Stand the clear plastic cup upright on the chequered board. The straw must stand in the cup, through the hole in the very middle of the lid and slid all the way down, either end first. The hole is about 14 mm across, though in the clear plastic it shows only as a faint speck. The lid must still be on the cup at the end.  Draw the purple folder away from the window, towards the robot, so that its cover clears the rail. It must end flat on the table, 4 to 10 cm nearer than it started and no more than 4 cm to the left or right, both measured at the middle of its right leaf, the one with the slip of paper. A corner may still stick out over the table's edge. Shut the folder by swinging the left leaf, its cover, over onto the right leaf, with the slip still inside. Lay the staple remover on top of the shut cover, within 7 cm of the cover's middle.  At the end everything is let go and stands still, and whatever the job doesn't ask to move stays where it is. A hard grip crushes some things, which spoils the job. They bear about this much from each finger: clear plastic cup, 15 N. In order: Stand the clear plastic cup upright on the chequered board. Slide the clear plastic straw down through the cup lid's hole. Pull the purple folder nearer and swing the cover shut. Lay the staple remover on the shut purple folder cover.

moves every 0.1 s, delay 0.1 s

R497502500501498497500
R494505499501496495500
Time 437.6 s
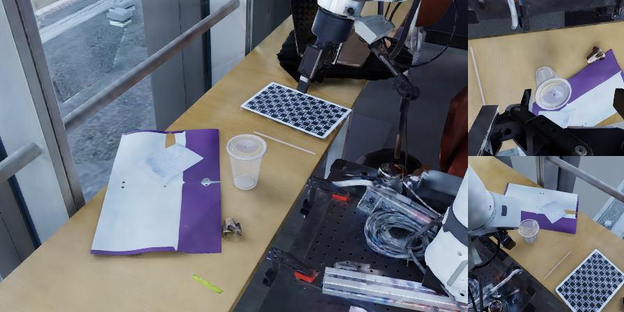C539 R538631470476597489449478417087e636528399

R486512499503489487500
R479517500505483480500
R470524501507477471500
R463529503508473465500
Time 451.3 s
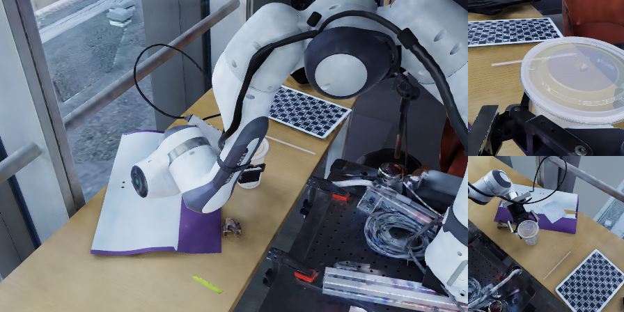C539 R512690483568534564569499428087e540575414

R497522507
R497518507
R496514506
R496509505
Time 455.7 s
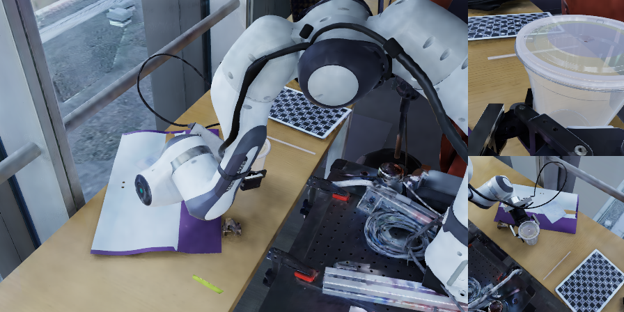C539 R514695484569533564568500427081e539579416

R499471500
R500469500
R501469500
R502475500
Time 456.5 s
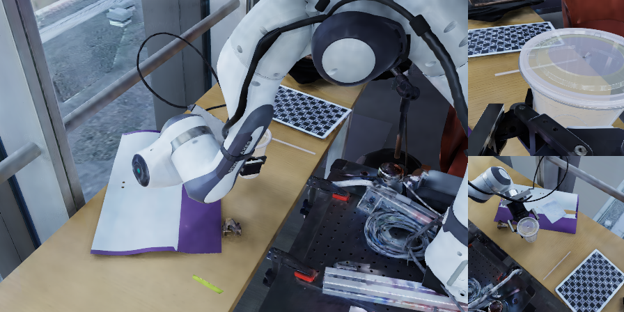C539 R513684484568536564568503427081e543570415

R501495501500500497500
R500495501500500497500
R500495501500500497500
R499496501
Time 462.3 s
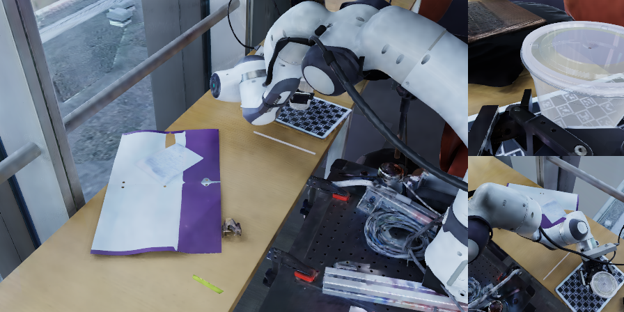C539 R556692573579533551554500416087e554598456

R498501499
R499501498
hold
hold
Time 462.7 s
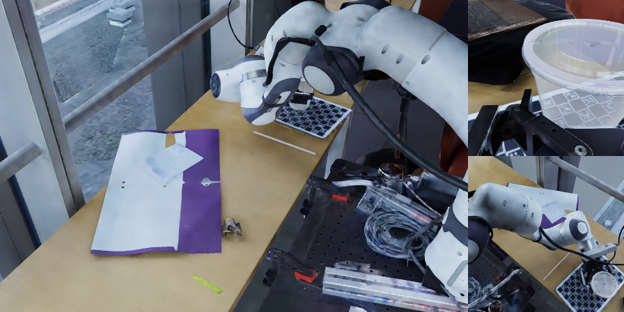C539 R556692573579534552555500416087e554599457

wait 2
R498499497
R495498495
R486497489
R478495483
R471493472501502501500
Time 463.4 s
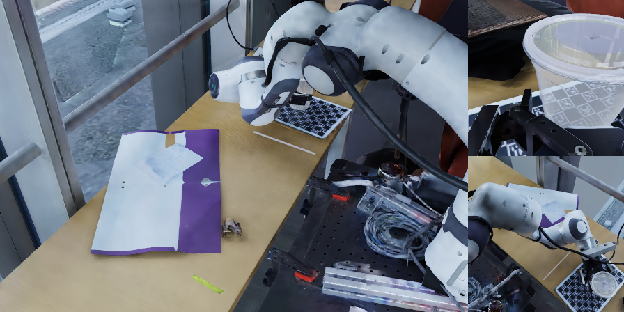C539 R554693572578535552555500417087e554599456

R468490462501503502500
R475488447501508509500
R483486435502511515500
R497485423501516523500
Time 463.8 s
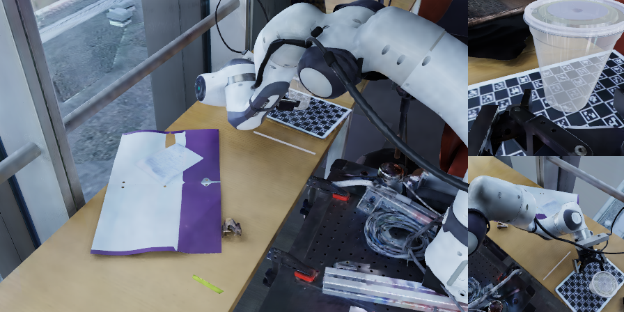C539 R543694563577540550554503416087e552596453

R508484415501519529500
R513486419500521535460
R516487425499522539460
R517490435499523541460
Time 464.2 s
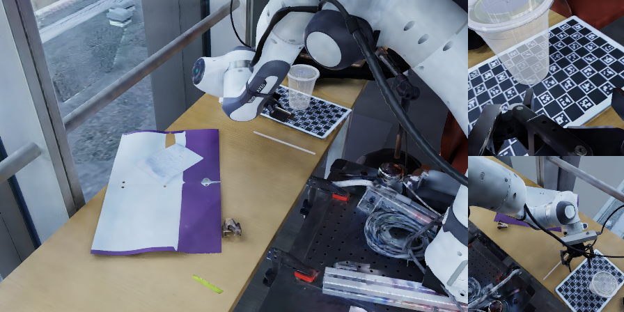C539 R540693546570560539536517408079e554579448

R517492444499524542460
R516494450499525543470
R514495452499525543480
R512496453498525542490
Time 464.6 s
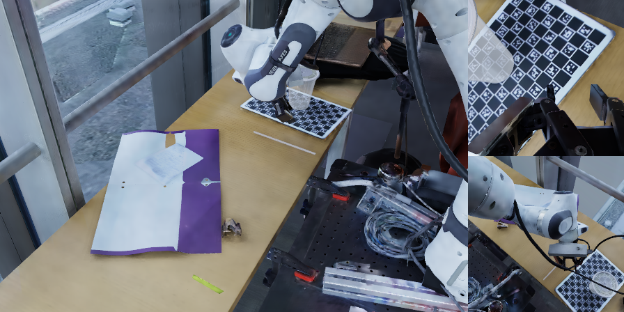C539 R541693535546585525506525403038e566560447

R511495452498525542500
R510495453498524542500
R510494454499524541500
R510494455499523540500
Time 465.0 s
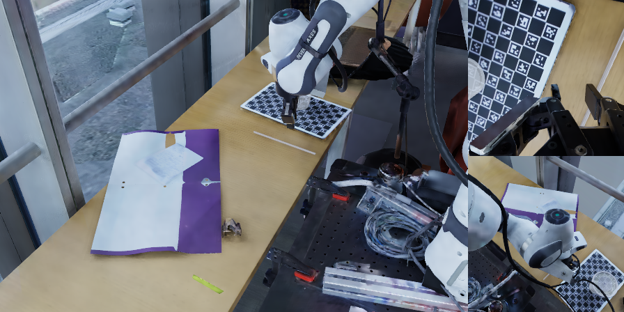C539 R540693528509598517472519406033e581549448

R511495458499520535500
R512494466499514525500
R513503474500509516500
R510512480500506510500
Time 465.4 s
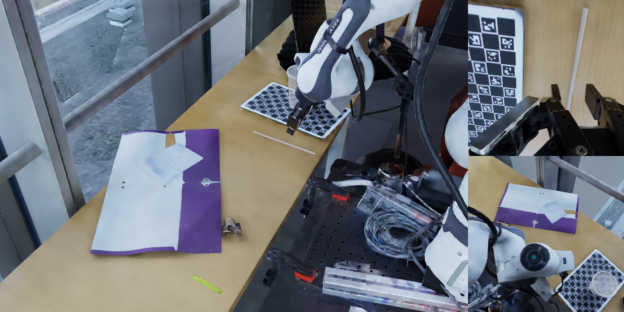C539 R541693520477596518450504414033e596546453

R505515482500503505500
R502516484
R501512487
R501507489
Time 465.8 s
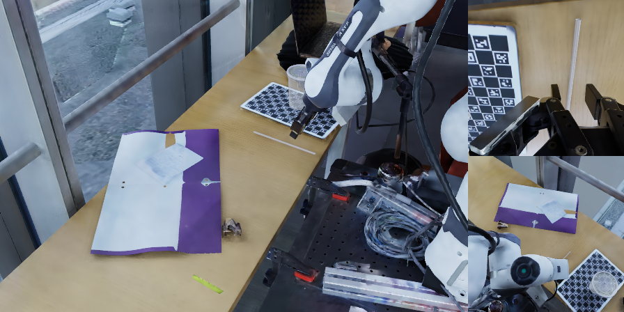C539 R542695518472594519446501416033e602547456

R502504490
R503503490
R503503490
R503503491
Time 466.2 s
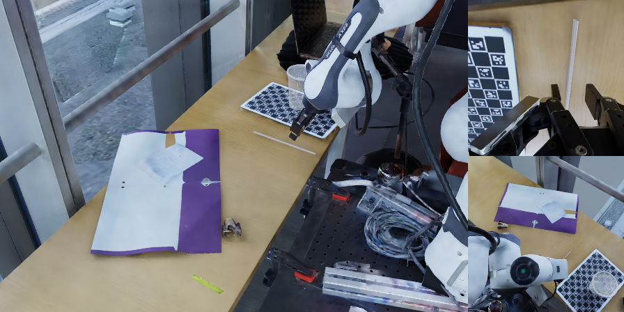C539 R542696518471594519446501416033e602548457

R503502493
R502501495
R501500498
hold
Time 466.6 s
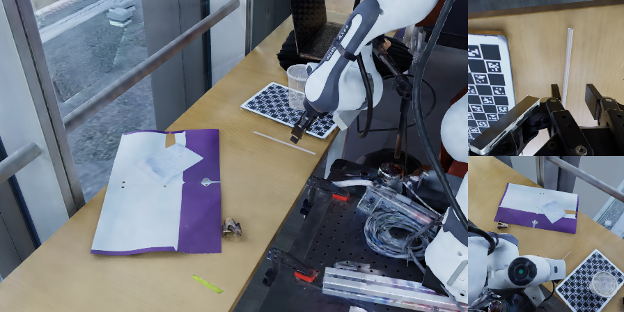C539 R543697516472594519446500416033e602548457

hold
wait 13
R501503500
R501506500
R501508500
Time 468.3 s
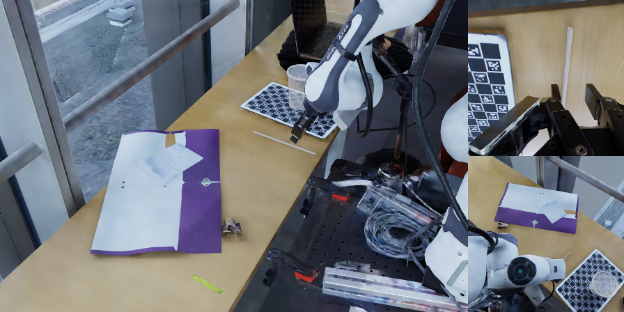C539 R542696516472594519446501416033e601548457

R500510501
R499513501
R499514501
R498516502
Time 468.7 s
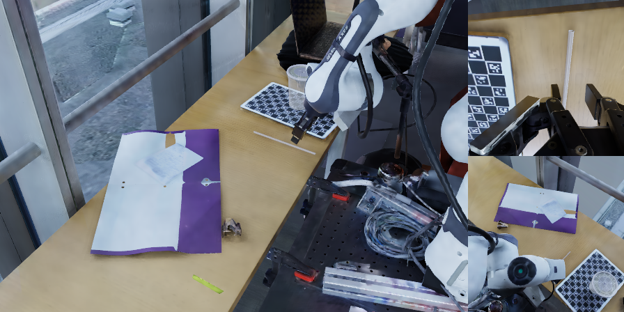C539 R543697516472594519446501416033e601548457

R498517503
R497516504
R496516505
R496517505
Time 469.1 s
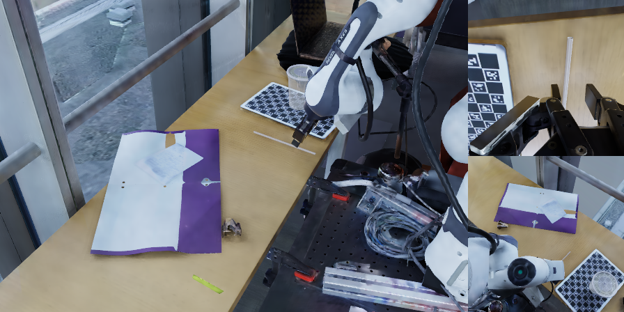C539 R544699515473594518446501416033e600549458

R496515506
R496516505
R496517506
R496516505
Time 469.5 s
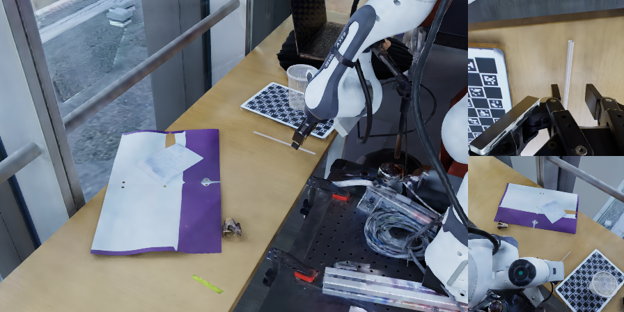C539 R544701515473594518446501416033e600550459

R496517505
R496517505
R496516505
R496516505
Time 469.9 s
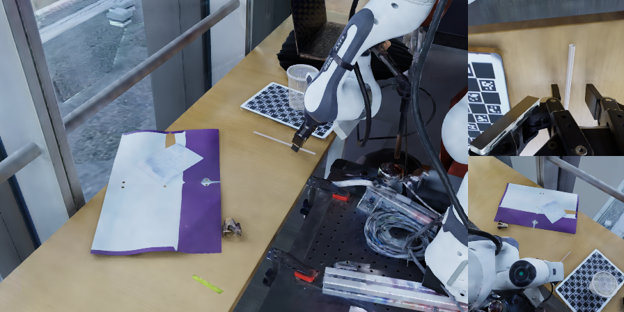C539 R544704515473594518446501416033e599552461

R496517505
R496516505
R496517505
R500500500500500500500
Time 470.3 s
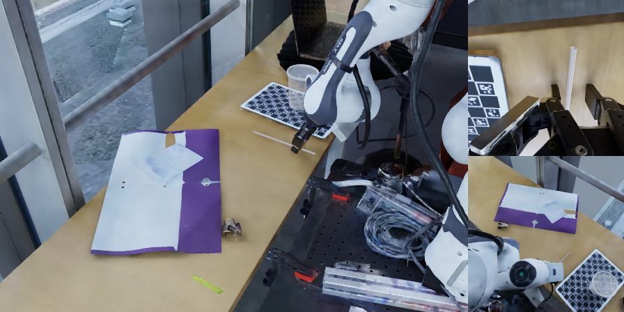C539 R543705515473594519446501416033e599553462

hold
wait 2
R500500500500500500467
R500500500500500500467
R500500499500500500470
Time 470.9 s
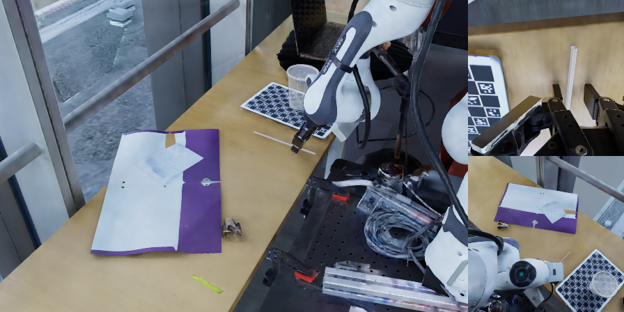C539 R543705515473594519446501416025e599553461

R500501499500500500480
R500501499500500500490
hold
hold
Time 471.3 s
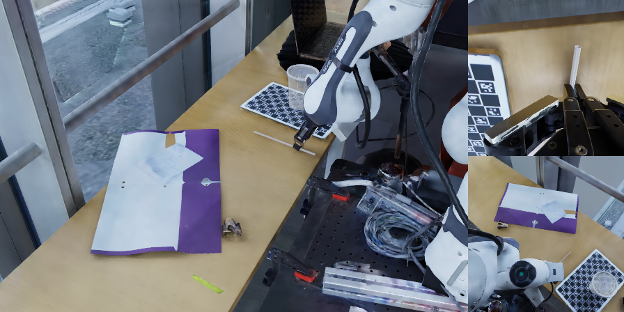C539 R543705515473594519446501416004e599553461

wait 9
R501485500500500501496
R501470500501500502496
R500456502502498499496
R500446503501496496496
R501444504500493488496
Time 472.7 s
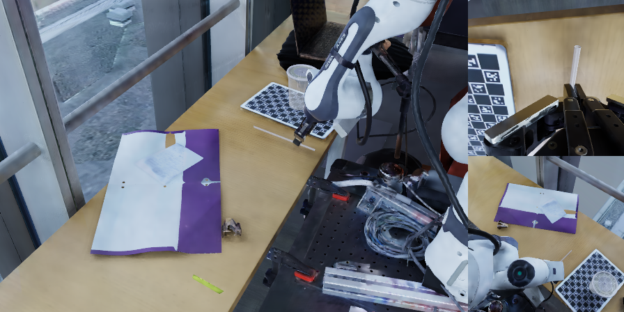C539 R543699516472594521446503416004e599550458

R500443505499490482496
R498443507499489477496
R495443510499488476496
R496446513499489475496
